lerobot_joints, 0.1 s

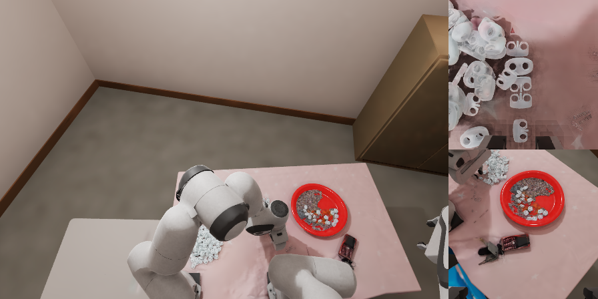R joints -7 -44 -62 -133 -21 102 -56, 113 -625 370, 21 24 -95, 74 -67 0, 78. L joints -45 29 -11 -139 25 167 41, 234 -176 22, 0 0 -100, -97 -26 0, 20. Camera -107 20 1199, 57 1 -82, -1 -100 -2
{"right_j1.pos": -7.2, "right_j2.pos": -44.2, "right_j3.pos": -62.0, "right_j4.pos": -133.3, "right_j5.pos": -20.5, "right_j6.pos": 101.7, "right_j7.pos": -56.3, "right_grip.pos": 100, "left_j1.pos": -45.1, "left_j2.pos": 29.5, "left_j3.pos": -10.6, "left_j4.pos": -139.0, "left_j5.pos": 24.8, "left_j6.pos": 167.2, "left_j7.pos": 41.4, "left_grip.pos": 26}

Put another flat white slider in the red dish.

{"right_j1.pos": -7.2, "right_j2.pos": -44.2, "right_j3.pos": -62.0, "right_j4.pos": -133.3, "right_j5.pos": -20.5, "right_j6.pos": 101.7, "right_j7.pos": -56.3, "right_grip.pos": 100, "left_j1.pos": -46.2, "left_j2.pos": 31.7, "left_j3.pos": -9.4, "left_j4.pos": -137.8, "left_j5.pos": 24.9, "left_j6.pos": 168.2, "left_j7.pos": 40.0, "left_grip.pos": 27}
